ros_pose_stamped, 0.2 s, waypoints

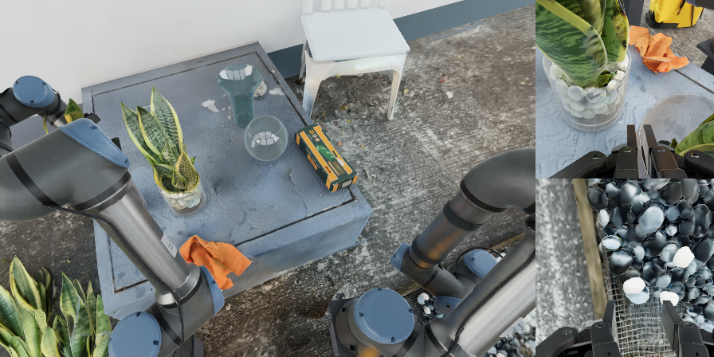R 104 -591 134, 0 0 -100, -98 -19 0, 42. L 495 395 486, -48 -61 -63, -83 54 11, 8. Camera -104 -25 1251, 55 -3 -83, -10 -99 -3
right_pose: {position: {x: 0.1039, y: -0.5911, z: 0.1340}, orientation: {x: 0.770, y: -0.638, z: 0.001, w: 0.001}}
right_gripper: {position: 0.0418}
left_pose: {position: {x: 0.4952, y: 0.3952, z: 0.4859}, orientation: {x: 0.451, y: -0.781, z: 0.163, w: 0.399}}
left_gripper: {position: 0.0084}

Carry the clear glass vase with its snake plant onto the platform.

right_pose: {position: {x: 0.1038, y: -0.5910, z: 0.1340}, orientation: {x: 0.769, y: -0.639, z: 0.000, w: 0.001}}
right_gripper: {position: 0.0422}
left_pose: {position: {x: 0.4952, y: 0.3952, z: 0.4887}, orientation: {x: 0.452, y: -0.781, z: 0.161, w: 0.400}}
left_gripper: {position: 0.0000}
